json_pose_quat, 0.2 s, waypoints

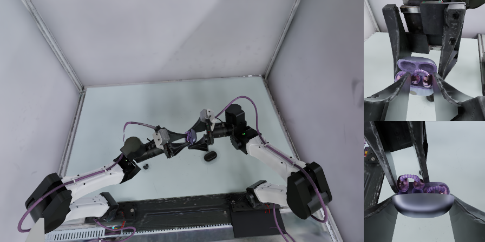R 213 -46 228, -1 99 -14, 100 1 -1, 64. L 196 -27 259, 28 -95 13, -95 -30 -8, 29. Camera -186 2 956, 56 -3 -83, -7 -100 -2
{"right": {"position": [0.213, -0.046, 0.228], "rotation": [0.467, -0.533, -0.534, -0.461], "gripper": 0.064}, "left": {"position": [0.196, -0.027, 0.259], "rotation": [0.422, 0.513, -0.417, 0.620], "gripper": 0.029}}

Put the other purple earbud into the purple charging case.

{"right": {"gripper": 0.023}, "left": {"position": [0.196, -0.030, 0.268], "rotation": [0.421, 0.507, -0.414, 0.628], "gripper": 0.022}}
